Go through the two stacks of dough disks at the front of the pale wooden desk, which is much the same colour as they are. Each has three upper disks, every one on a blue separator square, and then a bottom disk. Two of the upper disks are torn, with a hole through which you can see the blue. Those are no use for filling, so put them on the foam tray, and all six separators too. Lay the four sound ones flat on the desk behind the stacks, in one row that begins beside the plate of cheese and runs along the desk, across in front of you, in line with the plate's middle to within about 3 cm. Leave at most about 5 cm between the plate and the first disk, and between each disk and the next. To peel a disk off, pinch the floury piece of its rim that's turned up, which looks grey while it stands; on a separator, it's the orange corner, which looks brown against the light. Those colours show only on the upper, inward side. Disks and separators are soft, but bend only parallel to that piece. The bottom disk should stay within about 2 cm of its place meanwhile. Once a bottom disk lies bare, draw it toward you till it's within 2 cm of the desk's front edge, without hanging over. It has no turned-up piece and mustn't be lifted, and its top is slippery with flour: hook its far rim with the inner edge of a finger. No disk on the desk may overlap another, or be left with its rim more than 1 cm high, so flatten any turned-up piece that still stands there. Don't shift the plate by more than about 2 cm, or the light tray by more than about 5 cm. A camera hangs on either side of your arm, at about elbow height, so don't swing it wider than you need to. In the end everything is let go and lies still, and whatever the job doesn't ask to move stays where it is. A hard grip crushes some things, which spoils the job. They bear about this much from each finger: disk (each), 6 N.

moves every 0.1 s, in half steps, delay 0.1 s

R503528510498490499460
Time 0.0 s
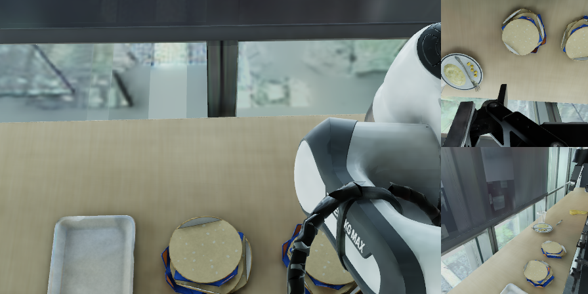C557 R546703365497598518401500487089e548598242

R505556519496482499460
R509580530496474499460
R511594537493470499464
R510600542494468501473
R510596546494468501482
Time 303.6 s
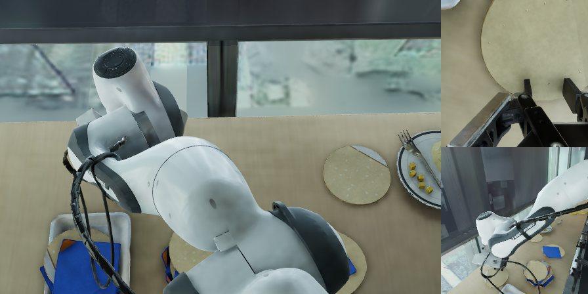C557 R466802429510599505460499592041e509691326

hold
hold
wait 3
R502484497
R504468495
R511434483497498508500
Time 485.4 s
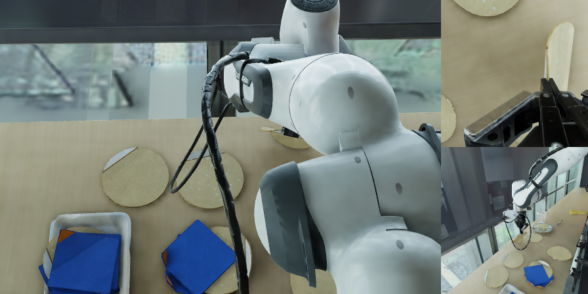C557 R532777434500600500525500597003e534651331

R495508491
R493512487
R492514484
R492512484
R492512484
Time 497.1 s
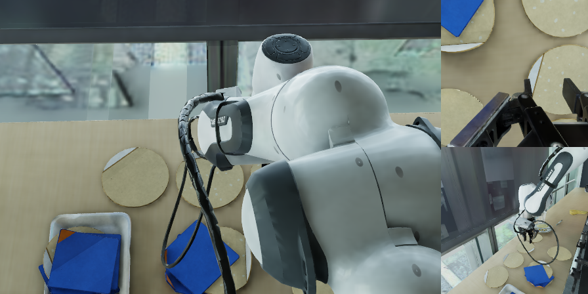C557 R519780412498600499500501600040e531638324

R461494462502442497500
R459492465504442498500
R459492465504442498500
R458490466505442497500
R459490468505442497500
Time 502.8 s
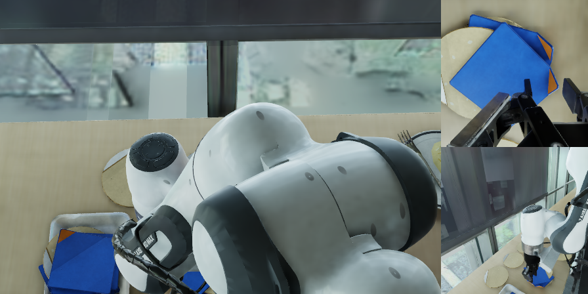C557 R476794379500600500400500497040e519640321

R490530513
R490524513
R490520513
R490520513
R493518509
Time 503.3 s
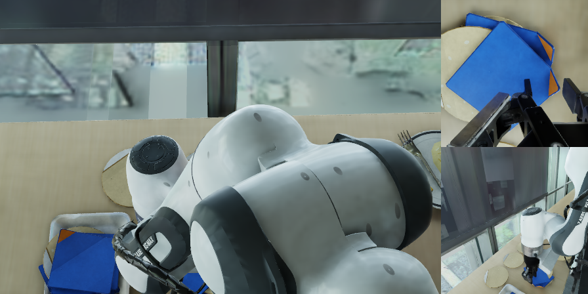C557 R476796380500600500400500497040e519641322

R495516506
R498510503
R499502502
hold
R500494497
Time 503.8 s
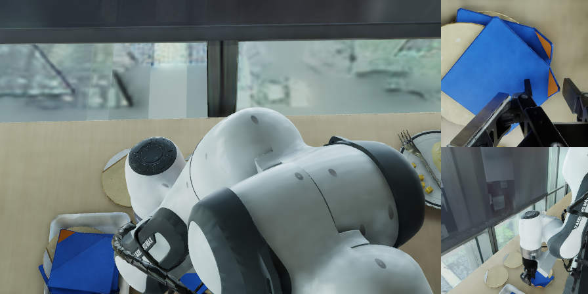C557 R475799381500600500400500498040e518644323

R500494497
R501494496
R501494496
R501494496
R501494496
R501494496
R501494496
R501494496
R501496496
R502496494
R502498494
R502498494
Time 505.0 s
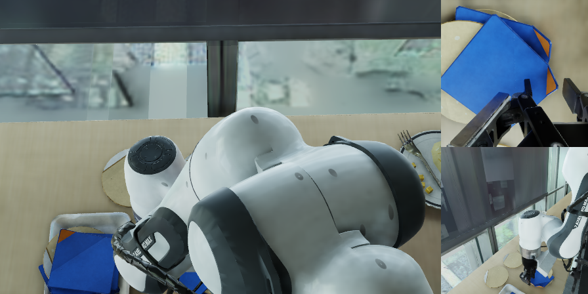C557 R475798381500600500400500498040e518644323

R502498497
hold
hold
hold
hold
R500502500500500500460
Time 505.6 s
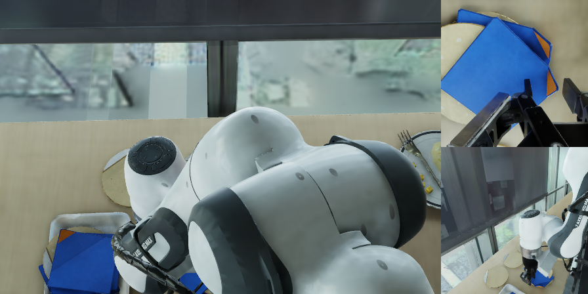C557 R475798381500600500400500498040e518644323

R500502500500500500460
R500502500500500500463
R500500500500500500472
R500500500500500500482
R500500500500500500491
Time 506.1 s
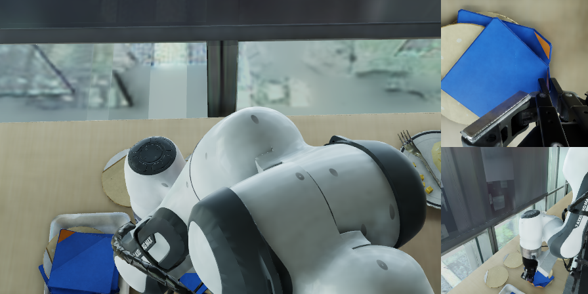C557 R475798381500600500400500498006e518644323

hold
hold
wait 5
R507476501
R513452500
R520424501
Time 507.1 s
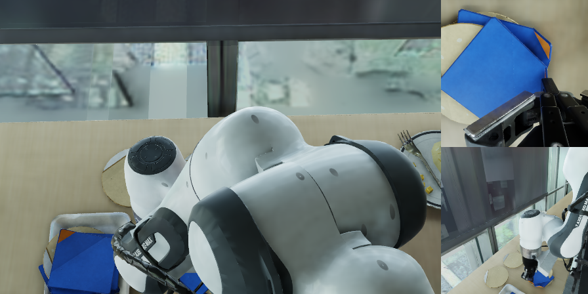C557 R475797381500600500400500498002e519642322

R524404499
R534386496
R541374494
R546370490
R547368489
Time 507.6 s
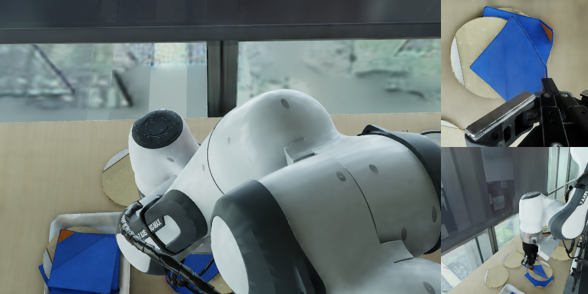C557 R479780382501600501400501500002e524631316

R546368488498496503498
R543368488498494503498
R528406487498494503498
R514444488499494504498
R504478488498496506498
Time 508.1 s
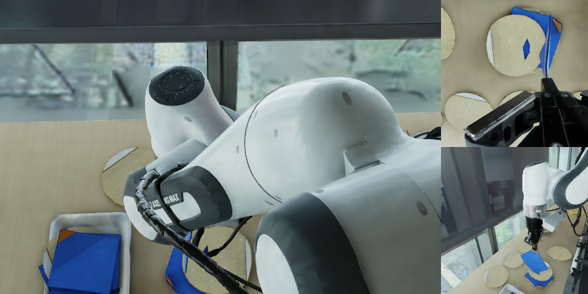C557 R487758382502600501400502500002e532617306

R496498492498496506498
R495504496498496506498
R493502502498496506498
R493500505499496504498
R494500508
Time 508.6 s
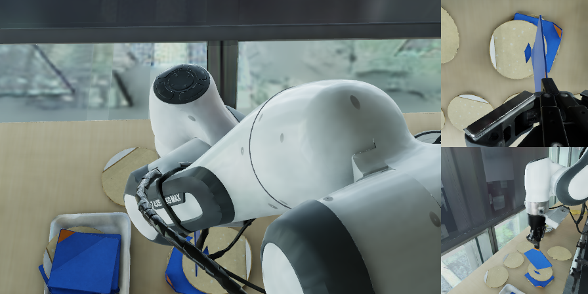C557 R488757380501600499400501499002e533615304

R494500508
R494500508
R494500508
R495500506
R496502505
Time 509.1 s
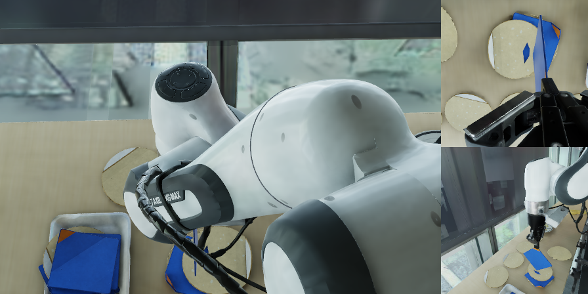C557 R488756381500600499400500498002e533615304

R498502503
R499504502
R499504502
R499504502
R499504502
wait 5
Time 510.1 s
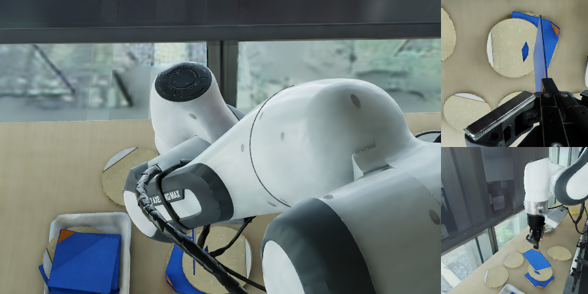C557 R487757381500600500400500498002e532615304

hold
R481496482500516500498
R460492463500532500498
R441490448500544500498
R434486435501550498498
R436484429501554498498
R445480428501556498498
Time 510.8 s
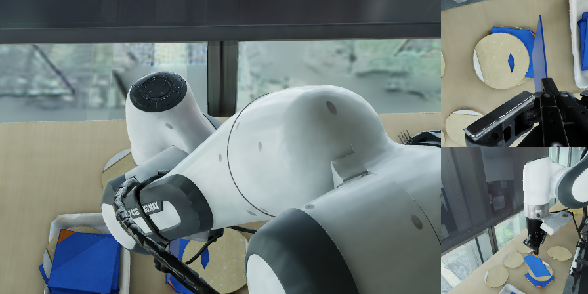C557 R477757376499600499401499517002e529615303

R452476431502558497498
R457474432502558497498
R451478436502558497498
R447482438502558497498
R446502462501548496498
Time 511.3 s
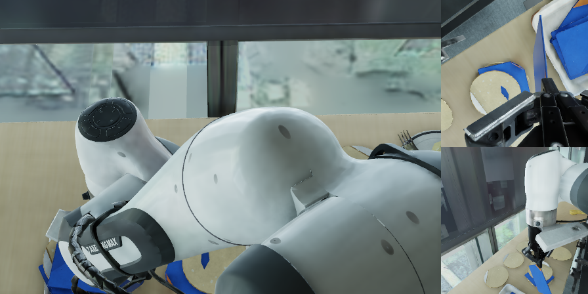C557 R463756365498600499413499549002e523614299

R446522488501538496498
R455530508500526497498
R455548531500518497498
R454560545500512497498
R457558548501508496498
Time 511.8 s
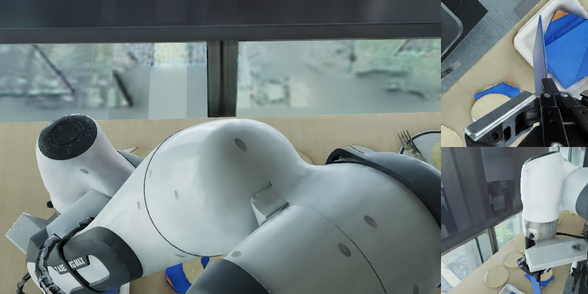C557 R453759362498600500423499563002e517617299

R453562552501506496498
R449564554501504496498
R456560549502504494498
R455564551501504493498
R457562550502504491498
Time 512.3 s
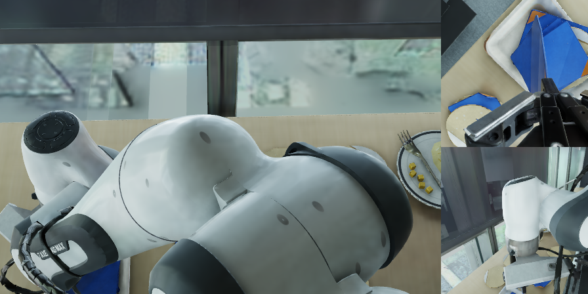C557 R443769370496600499424498565002e511628308

R459556549502504491498
R473540537502502491498
R478534534502502491498
R484528530502502491498
R486524527502504491498
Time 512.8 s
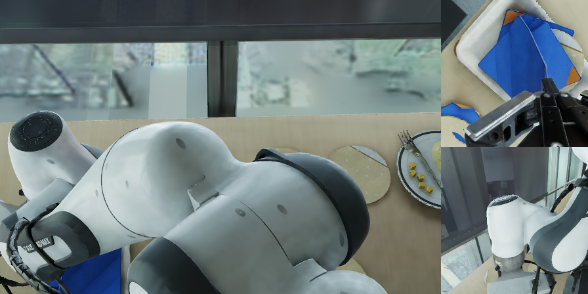C557 R436778377496600499424497565002e505639313

R489522524502502491498
R491518521500502490498
R493516518500502490498
R495514516502502491498
R495514516502502491498
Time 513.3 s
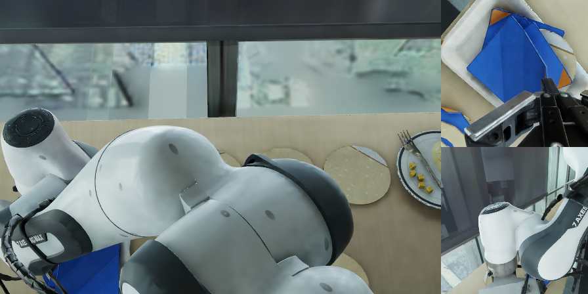C557 R432781380496600499424498565002e503645315

R498514516502502491498
R500510513502502491498
R504506511502502491498
R508502506502502491498
R511500506502502491498
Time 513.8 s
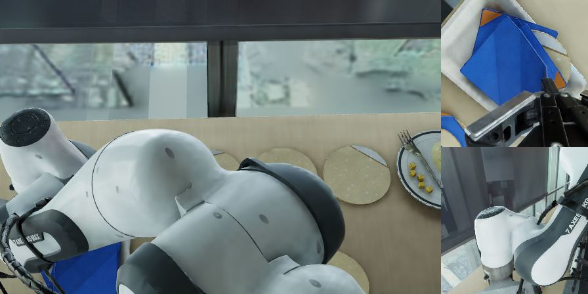C557 R430783381496600499424498565002e502648316

R510500503502502491498
R510500503502502491498
R509500502502502491498
R504500501
hold
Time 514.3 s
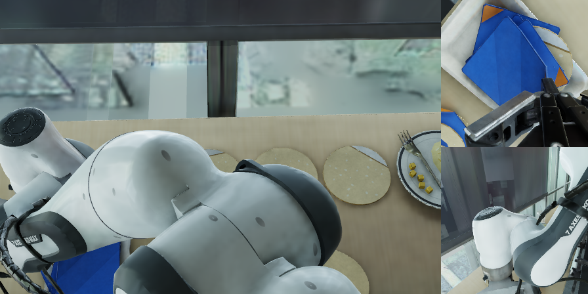C557 R431783382499600500424500565002e501648315

hold
hold
hold
hold
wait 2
R500498500499500502538
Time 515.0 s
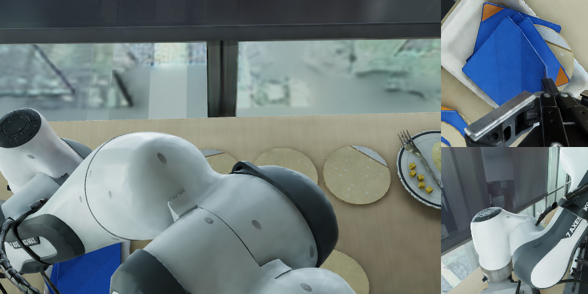C557 R432784382501600500424500566002e500649315

R500498500499500502538
R500498500499500502535
R501500498499500502527
R501500498499500502518
R501500498499500502509
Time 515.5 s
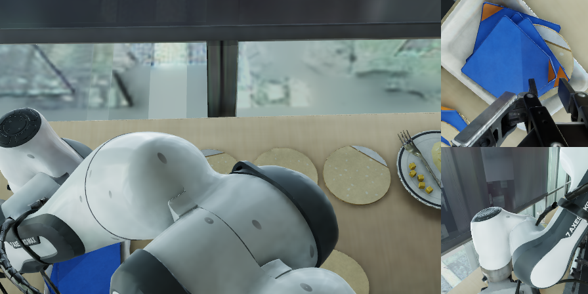C557 R432783382501600500425500566035e500649315

hold
hold
R498500496
R497500495
R498500496
hold
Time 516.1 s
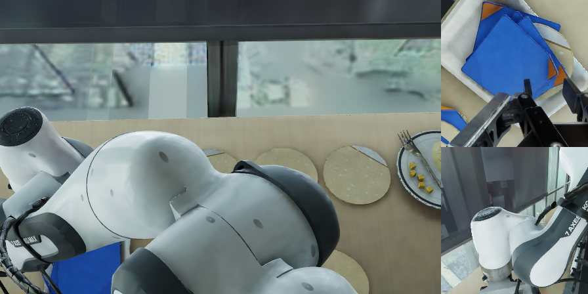C557 R432783382500600500425500566040e501648315

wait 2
R500464500
R500428503
R530426501500490500500
R564434500498480499500
R586454492498476499500
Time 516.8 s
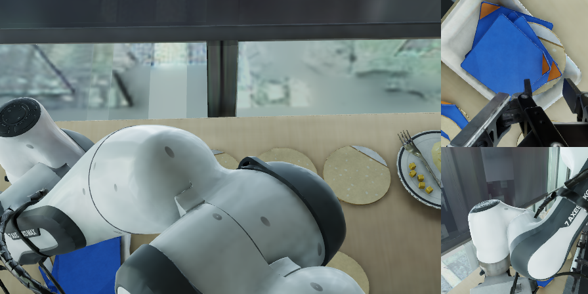C557 R432778384499600500423499564040e503646315

R604476485500474497500
R605488484501472498500
R603494483503472500500
R602494484503470500500
R604494485503470500500
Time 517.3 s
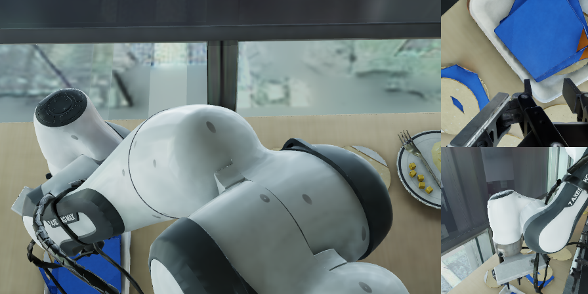C557 R449777384500600498415501552040e511638316

R600490487504470501500
R600490487504470501500
R600490487504470501500
R600490487504470501500
R600490487504470501500
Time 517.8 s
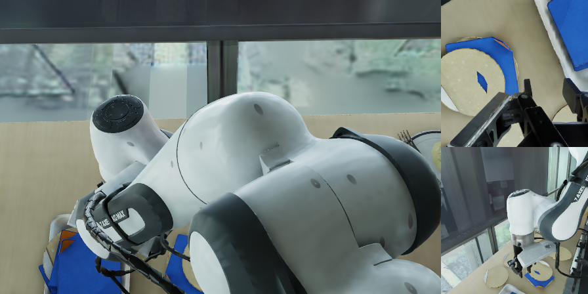C557 R467779383501600498407501536040e520633317

R600490487504468501500
R598490489504470501500
R597490490504470501500
R596490492504470501500
R589490491504470501500
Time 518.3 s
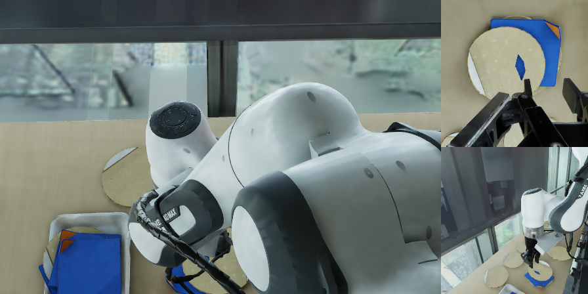C557 R486781382501600498402501520040e528630317

R565488493504478501500
R555488492504480501500
R546486493504482501500
R542486495504484501500
R538486497504486501500
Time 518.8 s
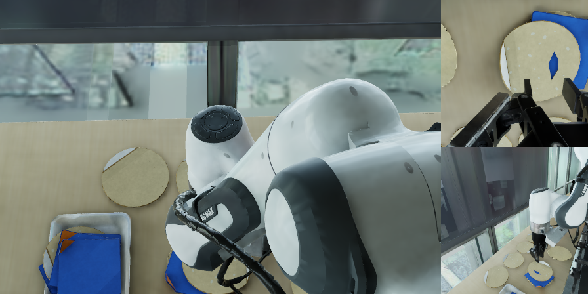C557 R498782381500600498400501507040e535628318

R534486499504488501500
R527486498506488502500
R524486499506490502500e504482485
R524484499506490499500e504482485
R524484499506492499500
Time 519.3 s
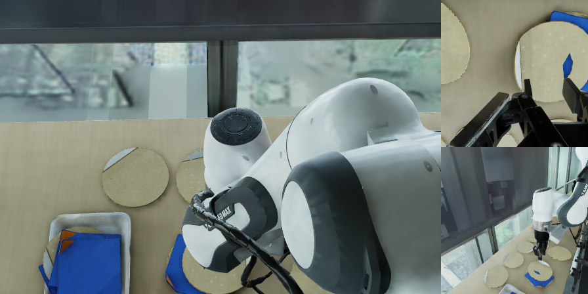C557 R503782381500600498400500501040e538628318

R526484500506494499500
R522484502506494499500
R519484502506496499500
R513484503506496499500
R510484503
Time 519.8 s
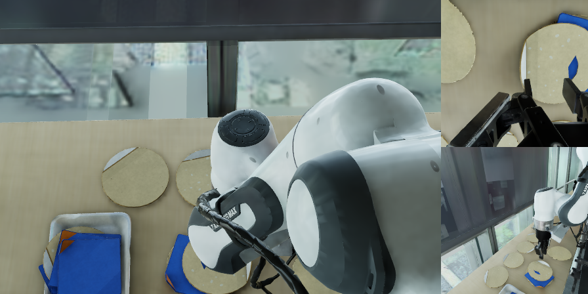C557 R505782380499600498400499499040e539627318

R510484503
R510484503
R512486502
R510490500
R506494499
